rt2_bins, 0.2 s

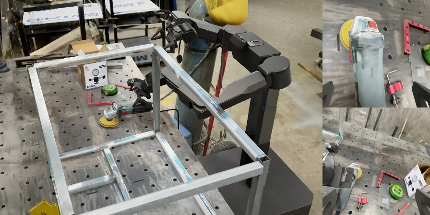R 425 -225 366, 95 -1 -33, 9 -95 29, 99. L 588 -131 140, 58 -37 -73, -13 -92 37, 99. Camera 996 1425 1175, -28 -78 -56, -94 34 0

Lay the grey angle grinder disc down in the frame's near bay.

0 128 128 128 128 128 128 3 132 129 125 126 126 133 2
